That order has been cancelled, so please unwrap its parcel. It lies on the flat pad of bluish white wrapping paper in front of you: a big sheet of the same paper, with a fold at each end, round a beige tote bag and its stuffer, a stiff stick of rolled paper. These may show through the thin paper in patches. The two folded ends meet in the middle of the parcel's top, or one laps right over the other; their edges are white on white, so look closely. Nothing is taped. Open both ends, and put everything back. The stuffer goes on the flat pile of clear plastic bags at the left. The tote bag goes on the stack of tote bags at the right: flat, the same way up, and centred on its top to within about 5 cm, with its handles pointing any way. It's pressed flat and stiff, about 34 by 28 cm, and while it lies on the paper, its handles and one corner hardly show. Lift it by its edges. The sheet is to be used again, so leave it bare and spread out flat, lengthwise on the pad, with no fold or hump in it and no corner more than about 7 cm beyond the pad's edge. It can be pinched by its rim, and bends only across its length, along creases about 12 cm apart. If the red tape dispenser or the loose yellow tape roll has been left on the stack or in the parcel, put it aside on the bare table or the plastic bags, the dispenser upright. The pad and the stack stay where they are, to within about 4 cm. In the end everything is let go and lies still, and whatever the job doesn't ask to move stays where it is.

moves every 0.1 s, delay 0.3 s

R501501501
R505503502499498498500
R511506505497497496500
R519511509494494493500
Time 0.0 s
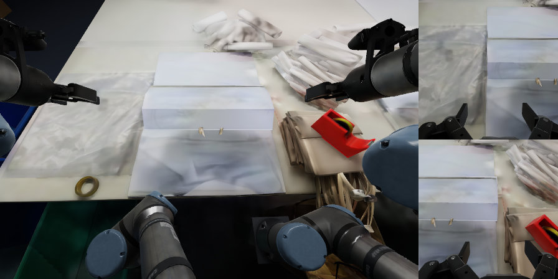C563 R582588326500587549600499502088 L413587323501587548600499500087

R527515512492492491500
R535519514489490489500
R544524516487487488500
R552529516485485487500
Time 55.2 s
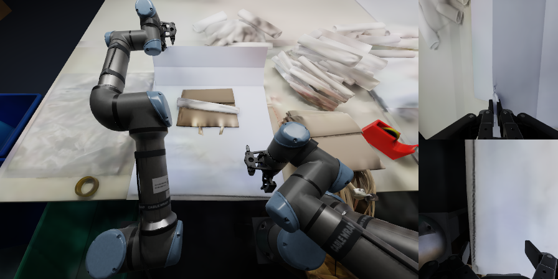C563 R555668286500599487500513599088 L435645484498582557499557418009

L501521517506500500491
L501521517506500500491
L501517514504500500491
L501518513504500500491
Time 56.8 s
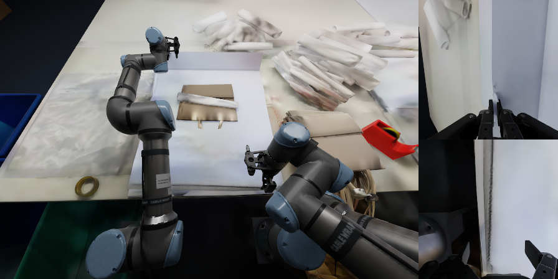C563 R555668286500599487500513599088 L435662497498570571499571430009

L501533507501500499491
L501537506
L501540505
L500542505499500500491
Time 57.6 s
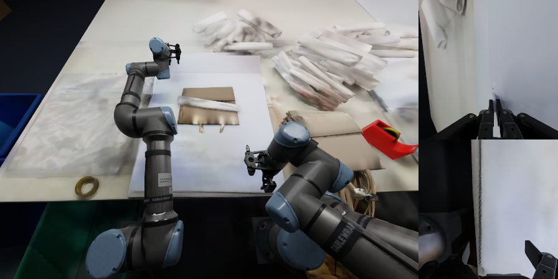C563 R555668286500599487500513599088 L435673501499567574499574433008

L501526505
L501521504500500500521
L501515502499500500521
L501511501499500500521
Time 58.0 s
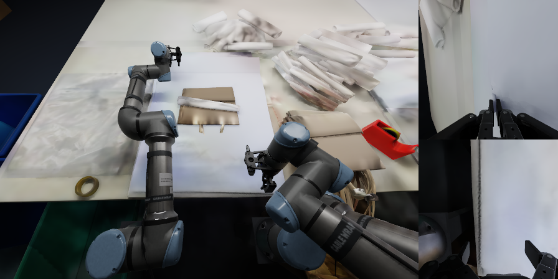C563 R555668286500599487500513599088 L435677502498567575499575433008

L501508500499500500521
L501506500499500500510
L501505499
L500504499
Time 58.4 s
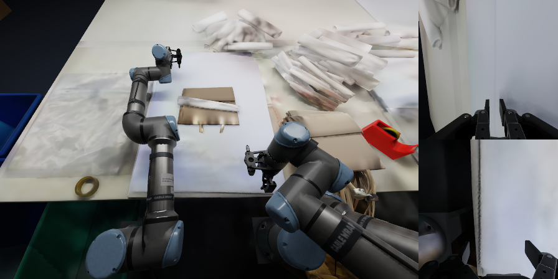C563 R555668286500599487500513599088 L435680503498567575499575433029

L500503500
hold
hold
hold
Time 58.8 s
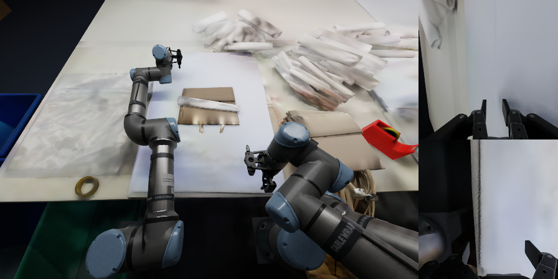C563 R555668286500599487500513599088 L435681503498567574499574433029

hold
L500483489497500500540
L500465479493500500540
L500454466486500499540
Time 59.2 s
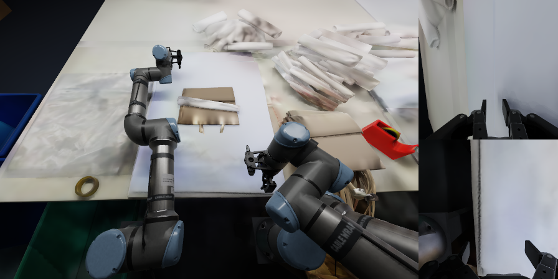C563 R555668286500599487500513599088 L435682503498567574499574433029

L500449454479500499540
L500453449474500499540
L499458447471500499525
L499468459477500500518
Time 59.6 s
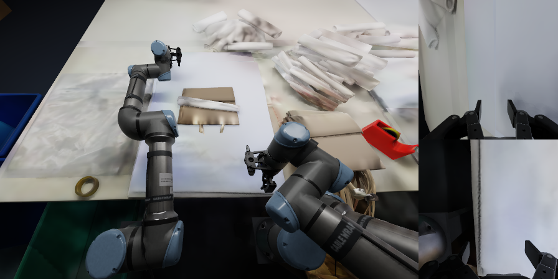C563 R555668286500599487500513599088 L436677499499571570499570429054

L499477472484500500517
L499484484491500500500
L499490492496500500500
L499493496
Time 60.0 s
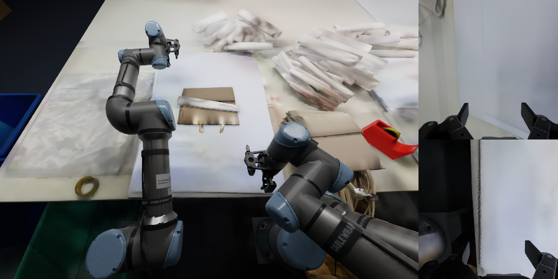C563 R555668286500599487500513599088 L436668488499585553500553415085

L499494498
L499495500
L499498500
hold
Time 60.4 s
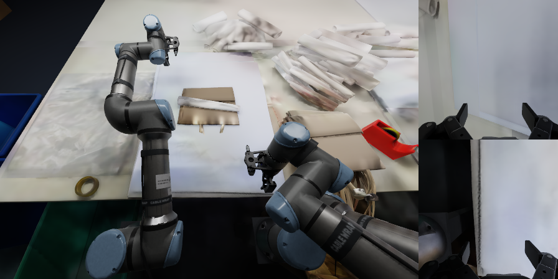C563 R555668286500599487500513599088 L436666485499588548500548412087

hold
hold
hold
hold
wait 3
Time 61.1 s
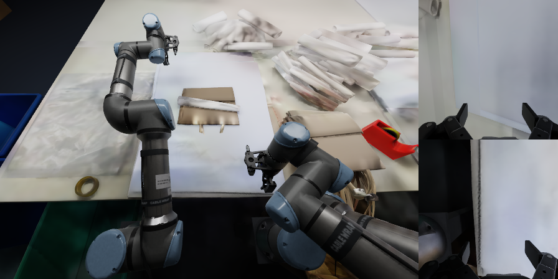C563 R555668286500599487500513599088 L435664485499588548500548412087

hold
L505502497
L517504491497501499500
L536506479494502499500
L559507465490504498500
L580510447486505498500
L596514427483506499500
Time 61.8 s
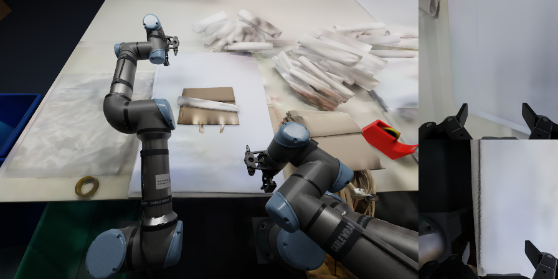C563 R555668286500599487500513599088 L436665484499588548500548412087

L607516407480507499500
L585512422484505500500
L587513408483506500500
L586513395482506501500
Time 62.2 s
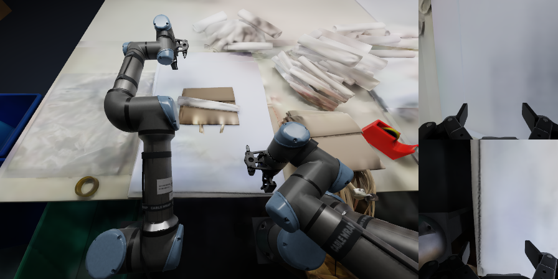C563 R555668286500599487500513599088 L453668473502592538497538408087

L567510414486505501500
L569511399484505502500
L566512390484505502500
L551509410487504502500
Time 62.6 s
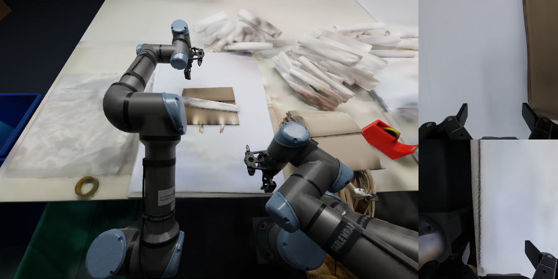C563 R555668286500599487500513599088 L475671451504597524492524403087

L548510403487504502500
L542509405487504503500
L536509409488504503500
L528507425491504503500
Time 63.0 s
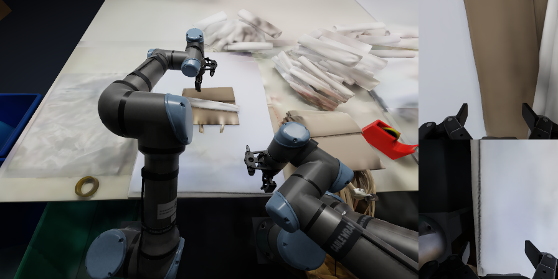C563 R555668286500599487500513599088 L490674428503599512488512401087

L519504448494503502500
L511502468496502501500
L506500483
L503499491
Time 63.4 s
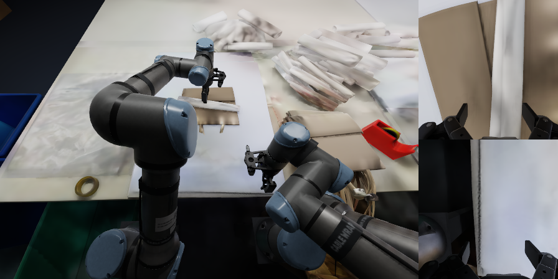C563 R555668286500599487500513599088 L498677407501600502484502401087

L502499496
L501499498
hold
hold
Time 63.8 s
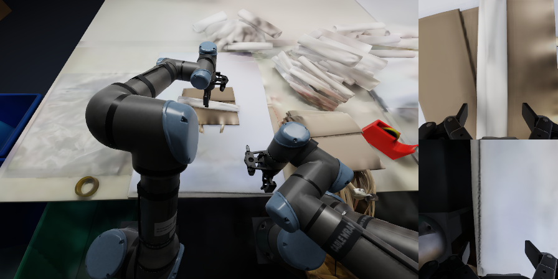C563 R555668286500599487500513599088 L500677401500600500483500401087

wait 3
L501506502
L501511504
L501515506501501500500
L501520505
L501522504
L500519503500501500460
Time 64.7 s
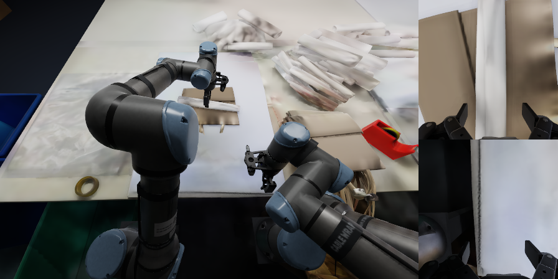C563 R555668286500599487500513599088 L501677401500600500483500401087

L500515501500500500460
L500510500500500500460
L500507500
L500505500500500500460
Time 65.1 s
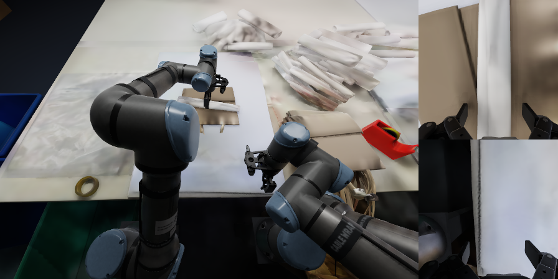C563 R555668286500599487500513599088 L501681402500600500482500402087

L500504500500500500460
L500503500500500501460
L500502500500500501460
L500501500500500500460
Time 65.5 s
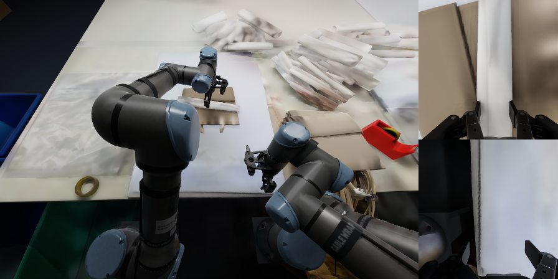C563 R555668286500599487500513599088 L501683402500600500482500402047

L500500500500500500460
L500499500500500500460
hold
hold
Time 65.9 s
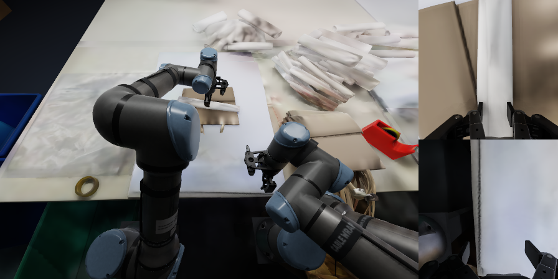C563 R555668286500599487500513599088 L501684402500600500483500402040

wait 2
L491480500
L482460499
L472453499
L464451499
L470463499
L478476499
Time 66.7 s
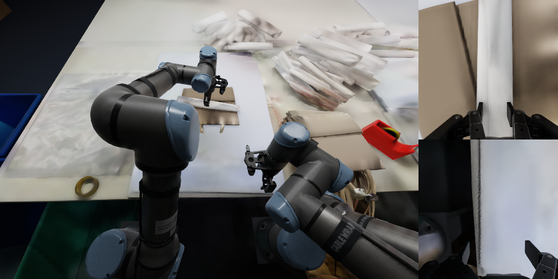C563 R555668286500599487500513599088 L499680402500600500482500402040

L487487499
L493493500
L496496500
L498498500
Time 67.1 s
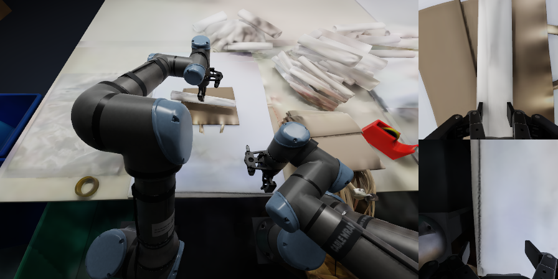C563 R555668286500599487500513599088 L493671402500600500482500402040

hold
hold
hold
hold
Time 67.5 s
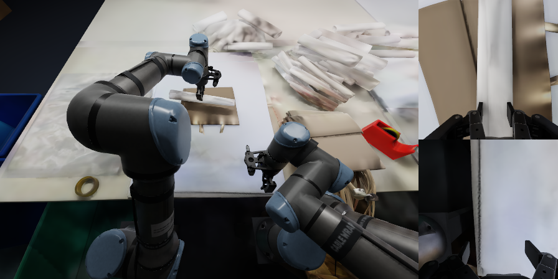C563 R555668286500599487500513599088 L491669402500600500482500402040

hold
L495501502500498500490
L480503507500491500490
L455505513500482500490
L425508519500470500490
L394511522500458500490
L367513523500447500490
L389511517500456500490
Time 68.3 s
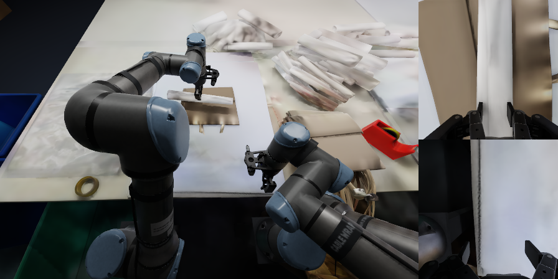C563 R555668286500599487500513599088 L485670404500600501492501400040

L373511513500449500490
L359512506500444500490
L385510503500454500490
L368511496500448500490
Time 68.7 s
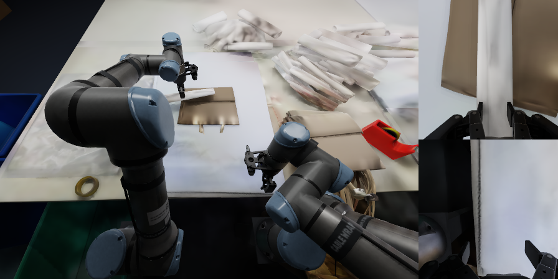C563 R555668286500599487500513599088 L460672409500600500526500403040

L358512488500443500490
L385509488500454500490
L375510480500449500490
L373510473500448500490
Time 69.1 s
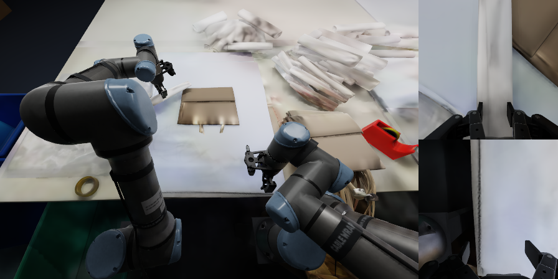C563 R555668286500599487500513599088 L430675410500600500563500422040

L400508477500459500490
L398508472500458500490
L405508470500460500490
L413507470500463500490
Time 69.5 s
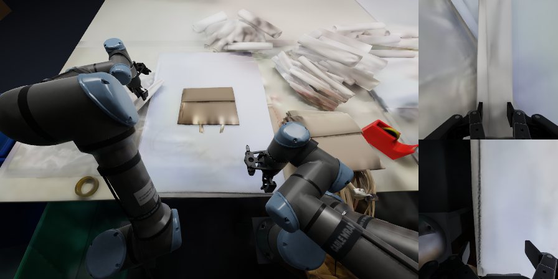C563 R555668286500599487500513599088 L396678406500600500592500460040

L430506474500470500490
L452503482500479500490
L471502489500488500490
L485500494500493500490
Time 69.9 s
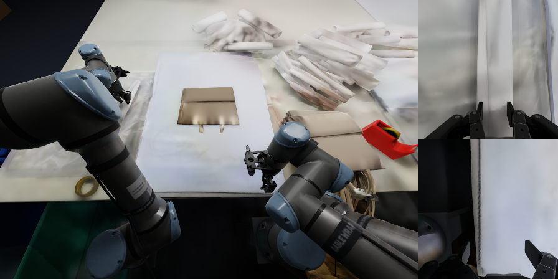C563 R555668286500599487500513599088 L374680399500600500600500491040

L492500497500497500490
L496500498
L498500499
hold
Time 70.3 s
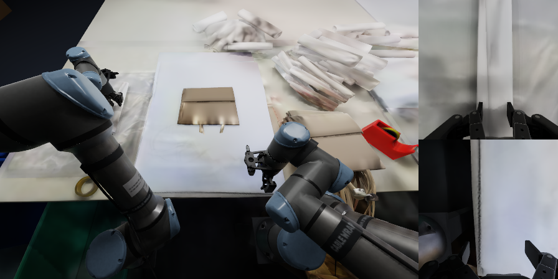C563 R555668286500599487500513599088 L368681397500600500600500501040

hold
hold
hold
L501505501
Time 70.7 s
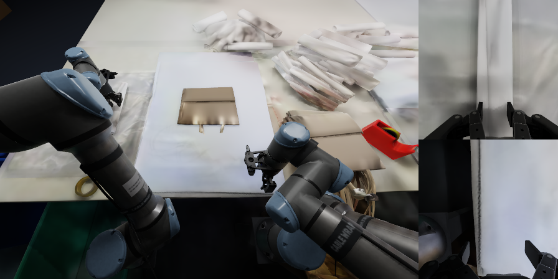C563 R555668286500599487500513599088 L367681397500600500600500502040

L501512501
L501517501
L501518500
L501515500500500500530
L501511500500500500530
L501507500500500500530
L501505500500500500530
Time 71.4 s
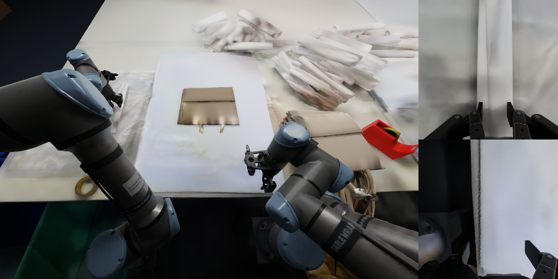C563 R555668286500599487500513599088 L367683397500600500600500502040

L501504500500500499523
L501503500500500499507
L501502500
hold
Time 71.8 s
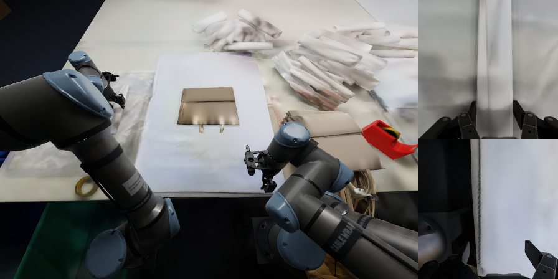C563 R555668286500599487500513599088 L367685397500600500600500502066

hold
hold
hold
hold
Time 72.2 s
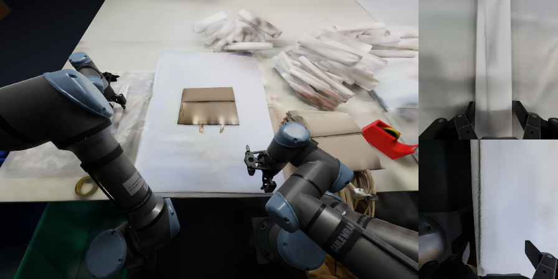C563 R555668286500599487500513599088 L367686397500600500600500502070

hold
L507479500500500501517
L513459501500500501517
L523452502500500501517
L530451503500500501517
L525464503
L519476502
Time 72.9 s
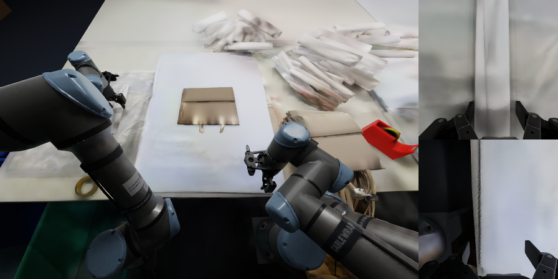C563 R555668286500599487500513599088 L368682397500600500600500502077

L511486502
L506492501
L503495501
L502496501
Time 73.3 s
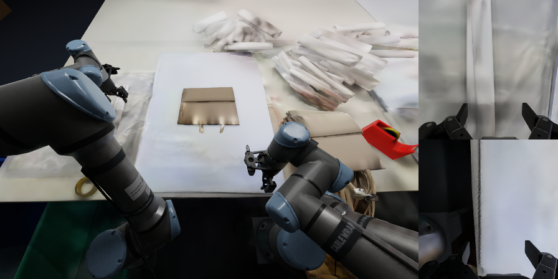C563 R555668286500599487500513599088 L374673397500600500600500502087

L501497501
L500498501
hold
hold
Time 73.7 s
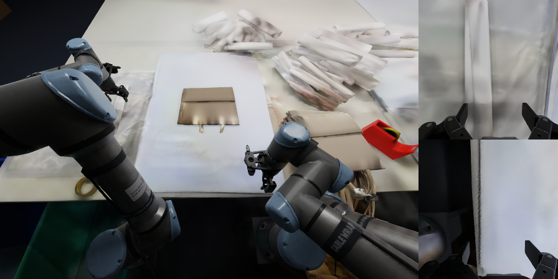C563 R555668286500599487500513599088 L375672397500600500600500502087

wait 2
L502502501500502499500
L510503503500506499500
L521506506500513499500
L536509510500522500500
L551512514500531500500
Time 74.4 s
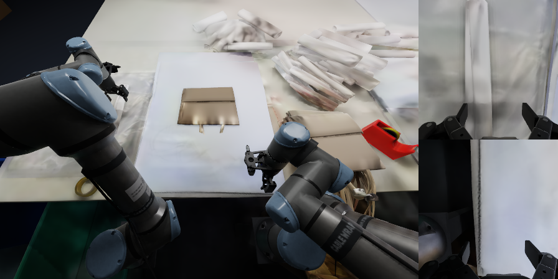C563 R555668286500599487500513599088 L375671397500600500600500501087

L565516516500539500500
L577518517499546500500
L587520516499552500500
L594522514499556500500
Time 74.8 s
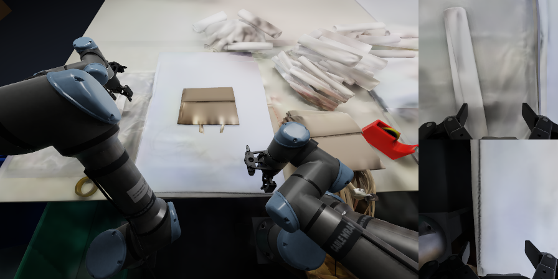C563 R555668286500599487500513599088 L383672400500600500599500486087

L600523512499559500500
L602523508500561500500
L602523505500560500500
L599522501500559500500
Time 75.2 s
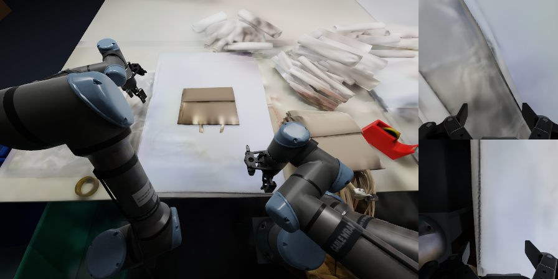C563 R555668286500599487500513599088 L402676404500600500585500447087

L593521498500555500500
L585519496499550500500
L574517494499544500500
L561515494499536500500
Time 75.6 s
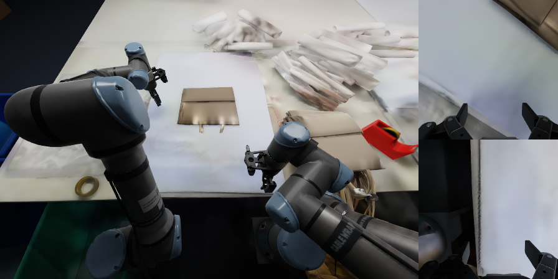C563 R555668286500599487500513599088 L429681405500600500544501410087

L544512494499526500500
L529509496500517500500
L517506497500510500500
L509505498500505500500
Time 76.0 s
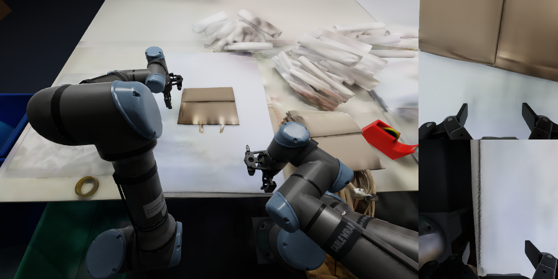C563 R555668286500599487500513599088 L445684404500600500513500401087

L504504498
L502504498
L501503498
L501503499
